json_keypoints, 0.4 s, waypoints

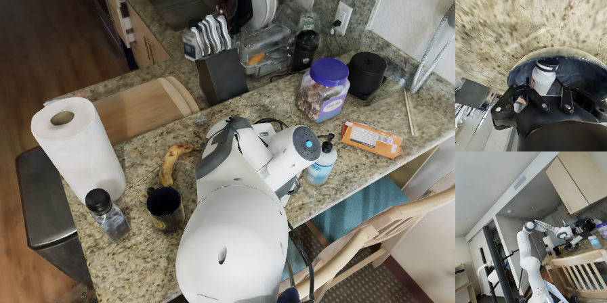R 621 -33 39, 36 36 -86, -87 46 -17, 66. Camera 127 -25 788, 61 2 -79, 3 -100 0
{"arm": {"points": [578.6, -76.3, 142.4, 658.7, -52.6, 46.1, 583.9, -13.0, 31.9]}}

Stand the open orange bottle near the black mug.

{"arm": {"points": [577.9, -76.8, 141.5, 658.5, -54.1, 45.3, 583.6, -14.2, 30.6]}}
